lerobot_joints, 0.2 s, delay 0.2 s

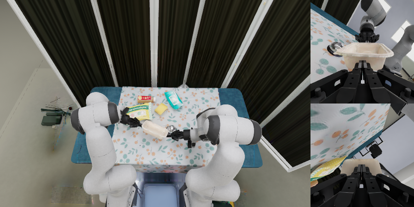R joints -12 15 7 -153 83 105 5, 346 -51 114, 2 97 -25, -79 17 59, 1. L joints 15 31 2 -125 -58 85 80, 411 148 126, -25 -95 -15, -81 12 57, 1. Camera -155 23 1248, 56 3 -83, 5 -100 0
{"right_j1.pos": -12.0, "right_j2.pos": 15.3, "right_j3.pos": 7.1, "right_j4.pos": -152.7, "right_j5.pos": 83.0, "right_j6.pos": 105.0, "right_j7.pos": 4.6, "right_grip.pos": 2, "left_j1.pos": 14.7, "left_j2.pos": 30.9, "left_j3.pos": 2.4, "left_j4.pos": -125.3, "left_j5.pos": -57.8, "left_j6.pos": 85.2, "left_j7.pos": 80.1, "left_grip.pos": 1}

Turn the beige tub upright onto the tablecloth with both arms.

{"right_j1.pos": -7.2, "right_j2.pos": 8.5, "right_j3.pos": 11.4, "right_j4.pos": -156.9, "right_j5.pos": 94.1, "right_j6.pos": 114.0, "right_j7.pos": -14.3, "right_grip.pos": 0, "left_j1.pos": 15.4, "left_j2.pos": 25.2, "left_j3.pos": 3.0, "left_j4.pos": -130.2, "left_j5.pos": -53.0, "left_j6.pos": 91.9, "left_j7.pos": 101.0, "left_grip.pos": 0}
